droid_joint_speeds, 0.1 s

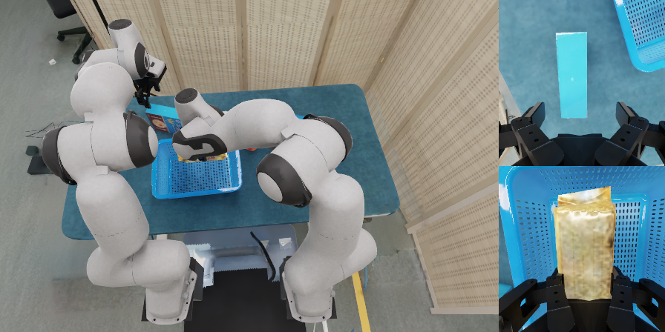R joints 25 20 17 -116 -8 134 87, 448 140 139, -1 -1 -100, -100 -8 1, 43. L joints 3 22 5 -97 -2 119 70, 650 343 233, 0 0 -100, -97 26 0, 85. Camera -120 -35 1100, 47 -1 -89, -1 -100 0

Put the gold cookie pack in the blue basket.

[0.09, 0.33, -0.04, 0.11, -0.12, 0.18, 0.09, 0.71, 0.00, 0.00, 0.00, 0.00, 0.00, 0.00, 0.00, 0.00]
